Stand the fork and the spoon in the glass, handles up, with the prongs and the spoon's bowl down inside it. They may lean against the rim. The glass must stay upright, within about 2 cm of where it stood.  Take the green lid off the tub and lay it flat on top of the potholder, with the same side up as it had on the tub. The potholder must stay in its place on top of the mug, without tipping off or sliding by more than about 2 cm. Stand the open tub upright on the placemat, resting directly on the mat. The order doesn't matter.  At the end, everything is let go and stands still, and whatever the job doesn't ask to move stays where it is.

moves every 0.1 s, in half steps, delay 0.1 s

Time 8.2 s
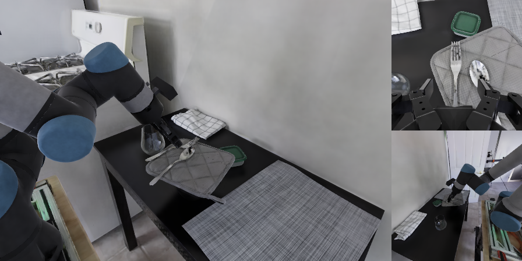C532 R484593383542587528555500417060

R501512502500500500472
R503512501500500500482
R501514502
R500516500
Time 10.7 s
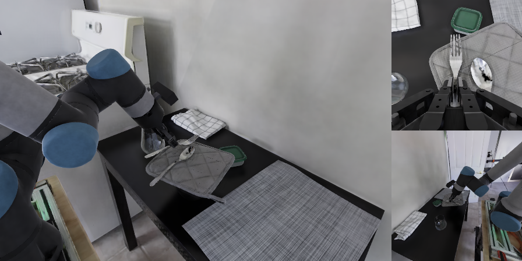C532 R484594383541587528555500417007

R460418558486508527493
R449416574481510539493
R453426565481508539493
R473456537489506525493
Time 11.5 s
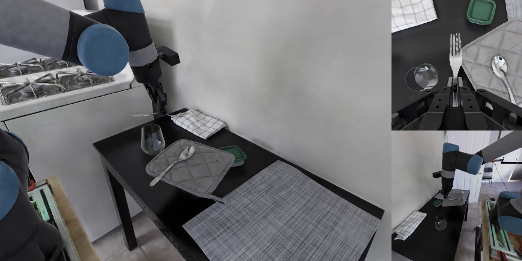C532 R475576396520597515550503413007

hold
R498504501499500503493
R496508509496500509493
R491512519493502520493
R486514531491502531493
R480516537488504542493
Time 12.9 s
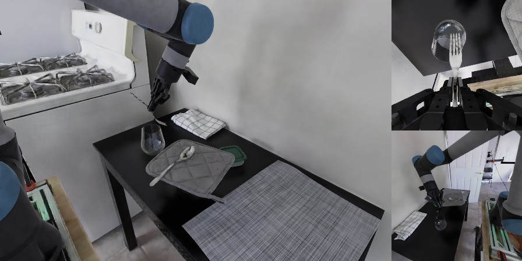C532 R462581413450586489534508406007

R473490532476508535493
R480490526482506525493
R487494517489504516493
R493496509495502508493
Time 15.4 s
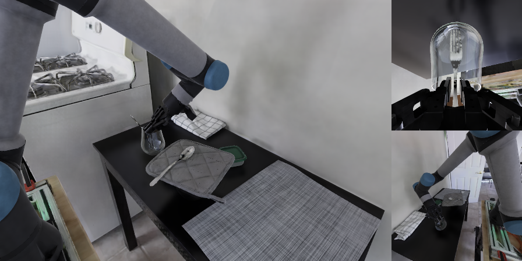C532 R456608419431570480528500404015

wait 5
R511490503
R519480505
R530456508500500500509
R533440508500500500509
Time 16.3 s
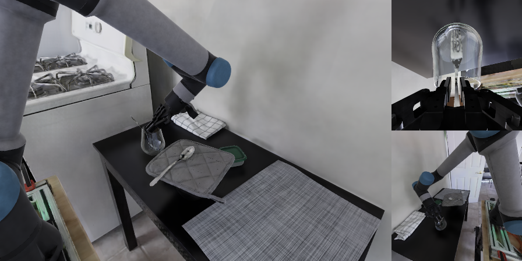C532 R458605419431570480528500404015

R526452505500500500509
R513478502
R503496498
R503498498
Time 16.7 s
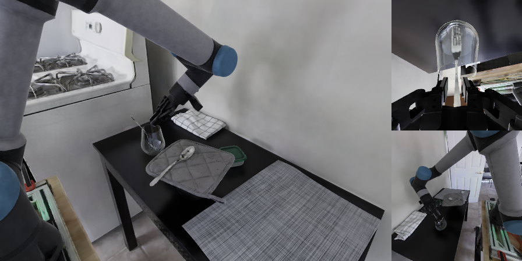C532 R462599420431569480528500404024

R503498498
R503498498
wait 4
R503496498503500498500
R512492488510500497500
R524486474519500493500
R534482459531500489500
R542478445539500484500
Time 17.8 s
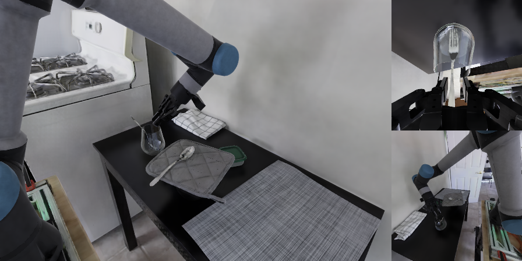C532 R465597417433573485528507404024

R546476433545498478500
R549474422549496473500
R547474414551494465500
R543476407552492458500
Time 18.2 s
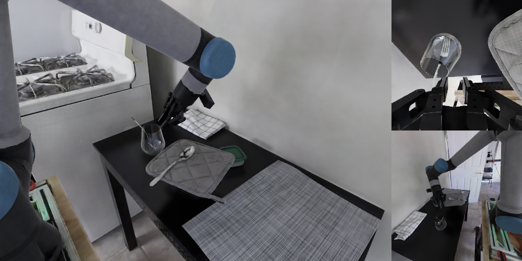C532 R474592405445583507532529410024

R538482403548490451500
R531486403545488446500
R525492404537486441500
R516496409529486439500
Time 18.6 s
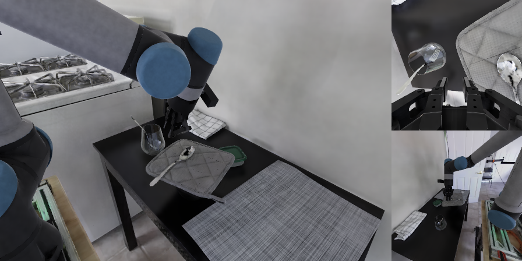C532 R481589387471591530549541423024

R512504414521486437500
R505508423513486439500
R503512431508486442500
R500514442502486448500
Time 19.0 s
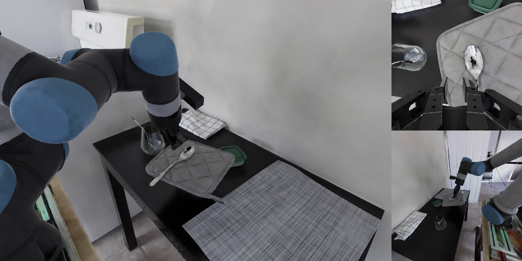C532 R483589372504591540570526433024

R499516452499488454500
R498516462495492464500
R497512472495494473500
R497510483497496483500
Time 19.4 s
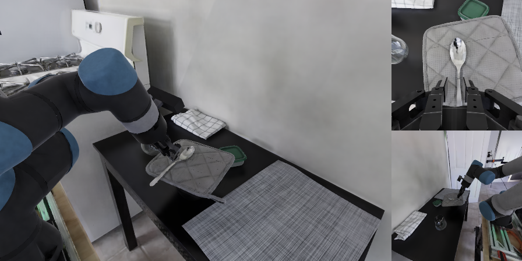C532 R483591363527588540578505438024

R499506494500498493500
R498504501
hold
hold
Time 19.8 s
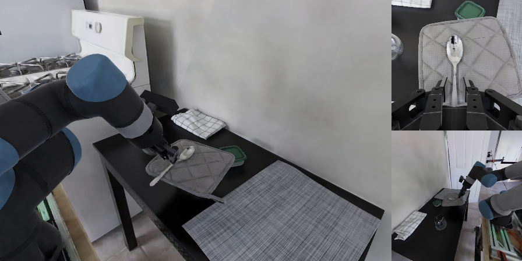C532 R483592361531586540579500439024

R498504501
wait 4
R501508502
R502516503
R500524504
R499526503
R499524503
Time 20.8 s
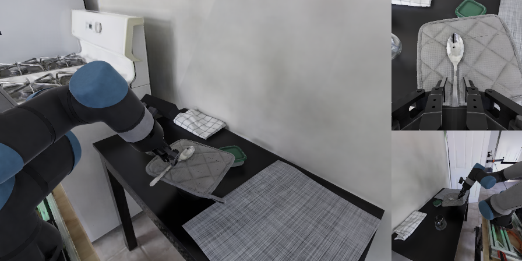C532 R483595362531586540579500439024

R500520500
R498514501
R500512500
R500508500
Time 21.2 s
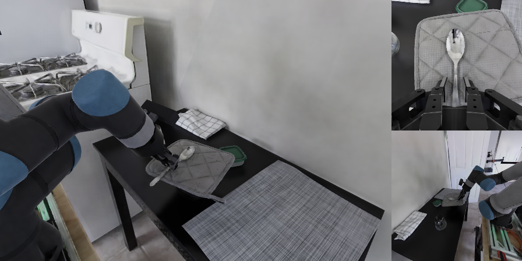C532 R483598362531586540579500439024

R500506500
R497502499498500501476
R500500500498500501476
R500500500498500501477
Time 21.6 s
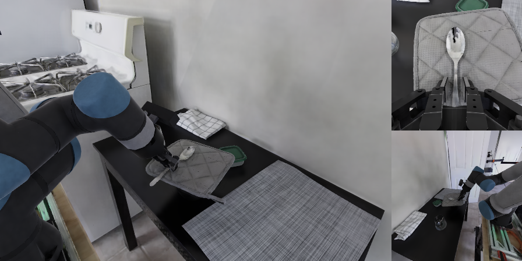C532 R483599362530587540579500439015

R502500499499500498492
R500500500499500498492
R500500500500500500492
hold
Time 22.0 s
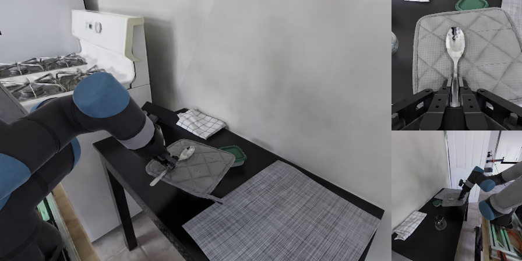C532 R483599362531587539579500439008

hold
hold
hold
R500490500
R500480500
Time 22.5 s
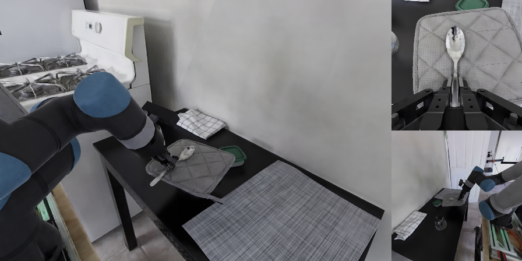C532 R483599362530587540579500439008

R502456499
R502442499
R502454499
R500480500
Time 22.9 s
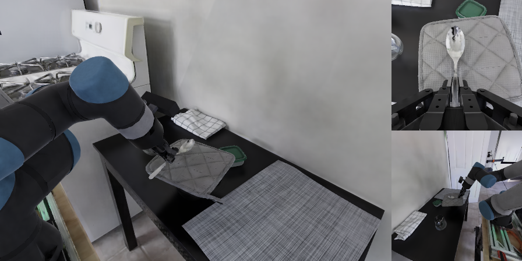C532 R483592362530587540579500439008

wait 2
R501498502
R501494509502502508492
R501488521505504520492
R500480532506506534492
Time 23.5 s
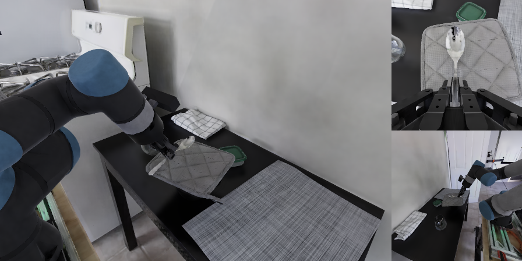C532 R483590363528587540579503438008

R498476543504508542492
R497472553502510550492
R492472565497512558492
R490472573491512563492
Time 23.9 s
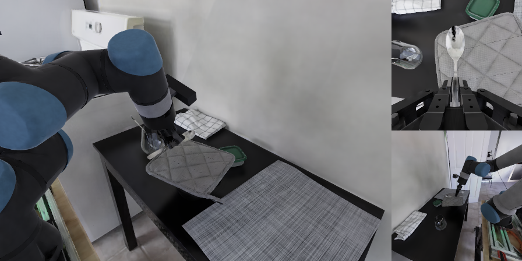C532 R483586371506591541571525434008

R483472582483512566492
R479472587477512567492
R472474593469512565492
R465478595460512563492
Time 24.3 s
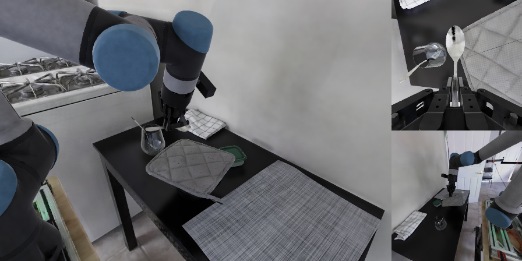C532 R480581386471590532551543426008

R458480594453510558492
R454484592447508552492
R450486588445504544492
R447490583445502537492
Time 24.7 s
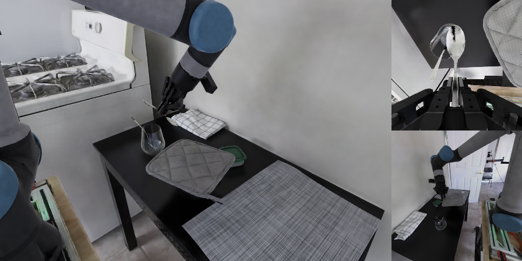C532 R472577402441580510532534411008

R448492573448500531492
R452494563453500523492
R458496550461498516492
R466498536469498511492
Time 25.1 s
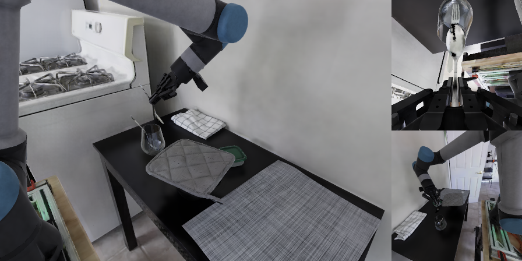C532 R463575415427567487527510404008

R478500522481498507492
R490500511490500503492
R495502503
R498502501
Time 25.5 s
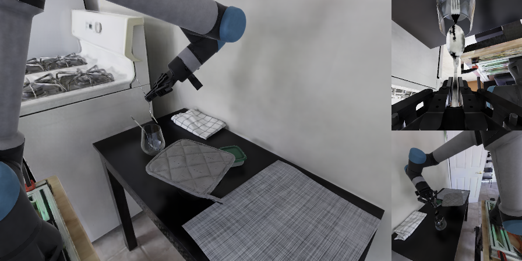C532 R460575419425563479527500404008

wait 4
R501534502
R503608501499498503492
R499672498
R493662492
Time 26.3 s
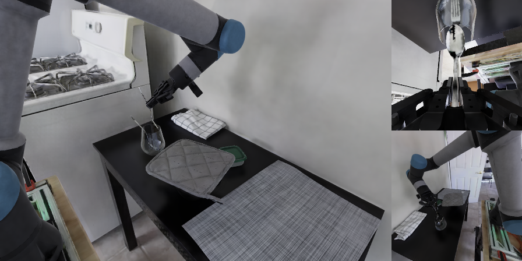C532 R460586419425562478528500404008

R492588495
R496526498
hold
hold
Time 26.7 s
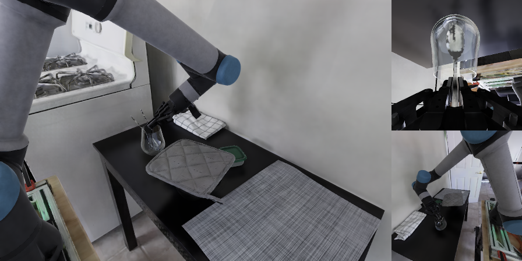C532 R459602419424562478528500404008

hold
R499502498501500502514
R499502498501500502509
R499500498501500502509
hold
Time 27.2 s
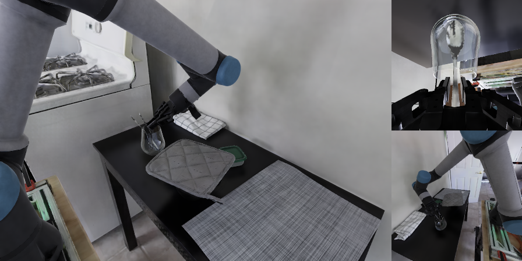C532 R459602419424561478528500404018

hold
hold
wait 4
R511492503
R522484506
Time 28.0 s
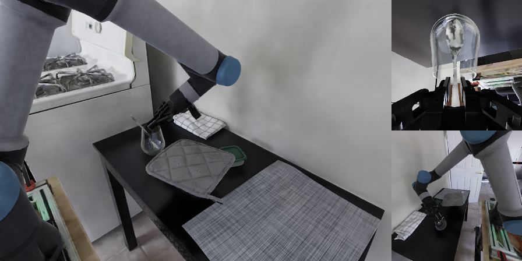C532 R459602418424561478528500404017

R534460510500500500507
R538442510499500498507
R560424495513504495506
R579418477529510490500
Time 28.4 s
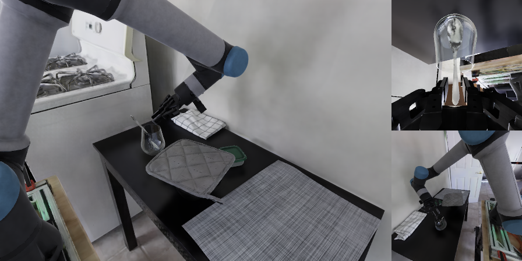C532 R465595420424561479528501404024

R593410464541512487500
R591410465541512487500
R591410465541510487500
R592410467541512487500
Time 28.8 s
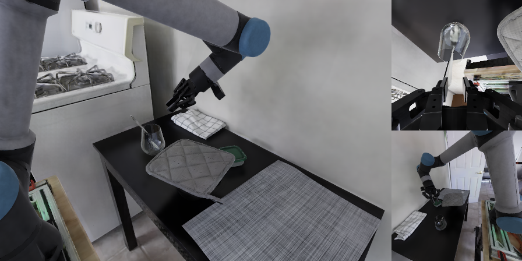C532 R480579414427568499522521405024

R584414469543512486500
R575422474540512486500
R545452485526508489500
R522478494511504496500
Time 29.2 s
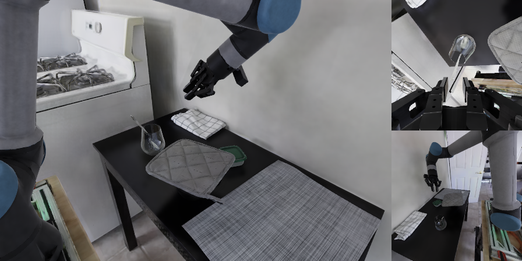C532 R494566408433571522517543411024

R503496501
R502496499
hold
hold
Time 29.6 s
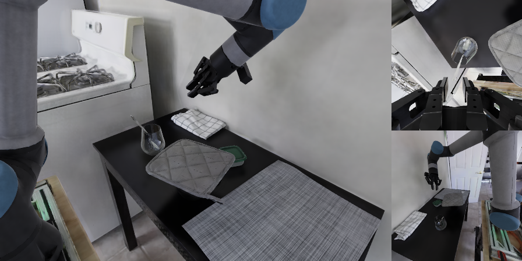C532 R496564408434571524517545412024

hold
R510506501503500498500
R534530499513502499500
R567564495526504501500
R598598489540508502500
R620622478550512498500
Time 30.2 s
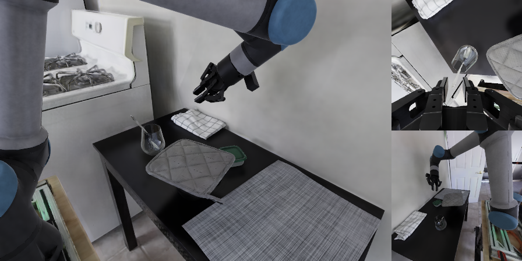C532 R503571408435568533515554417024

R629638463559516493500
R633646449559518486500
R624644438557520483500
R610634435551520479500
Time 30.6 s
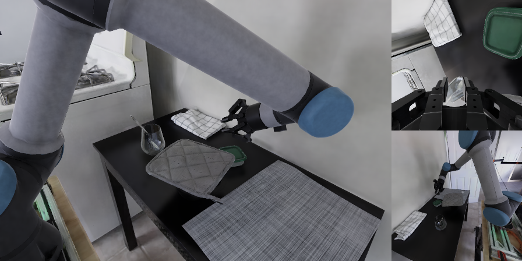C532 R527595401443555561513579440024

R590616435543520479500
R565592445533518481500
R539560463521512488500
R515528482509506495500
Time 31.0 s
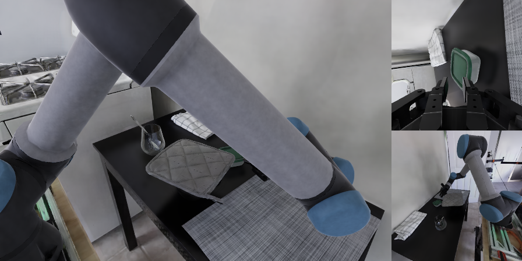C532 R542614390458544580518590460024

R502510496
R497504499
hold
hold
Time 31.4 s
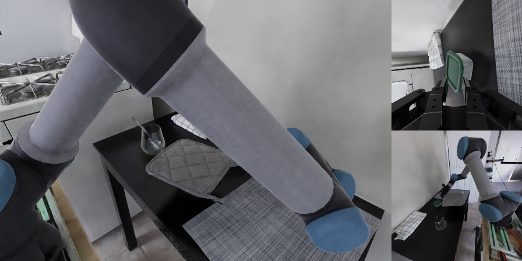C532 R544616389460543581519590462024

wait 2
R497508506
R495514512
R491518517
R491518517
R490520518
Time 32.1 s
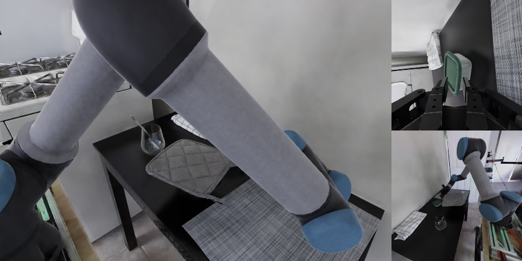C532 R543618390460543581519590462024

R491520519
R489518521
R489516521
R488512519
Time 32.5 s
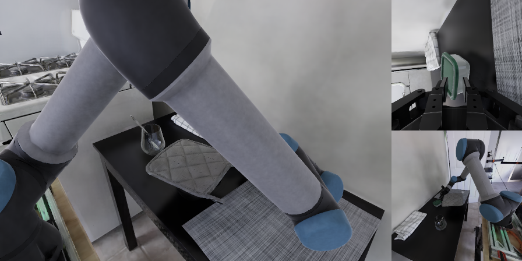C532 R542621393460543581519590462024

R490510518
R492506514
R494506510
R496504505500500500476
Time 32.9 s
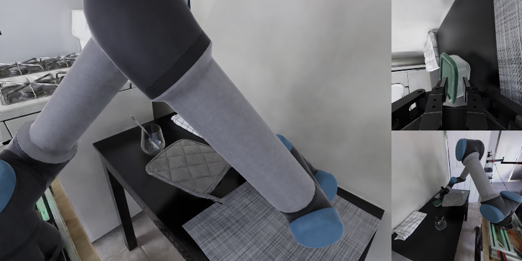C532 R541622395460543581519590462024

R496502505500500500476
R497502502500500500478
R498500504500498500493
R498500501500498500493
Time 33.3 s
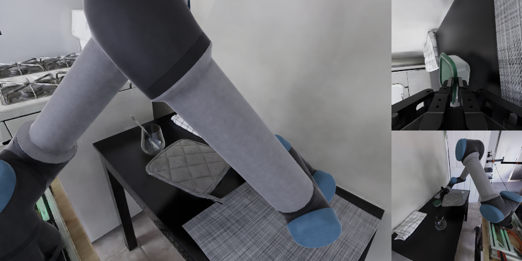C532 R540623396460543581519591462007

R498500501500500500493
hold
hold
hold
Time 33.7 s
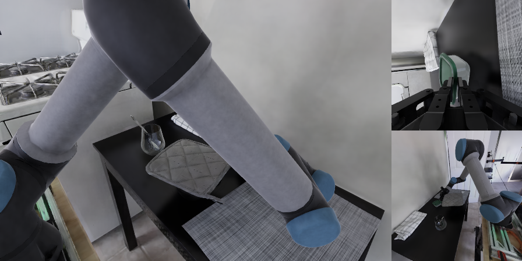C532 R540623396460542581519591462007

hold
R500490500
R500482500
R499462503
R497450506
R499428505
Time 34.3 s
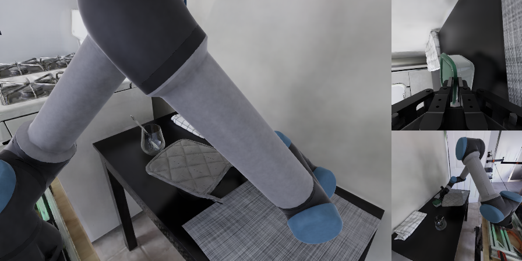C532 R540619396460542581518591462007

R500416504
R501406502
R501406502
R501406502
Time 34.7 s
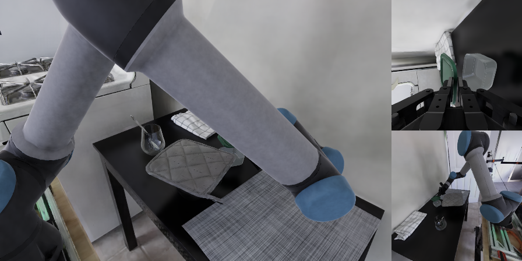C532 R539605397460542581518591462007

R504406502
R504406502
R504406502
R501412502
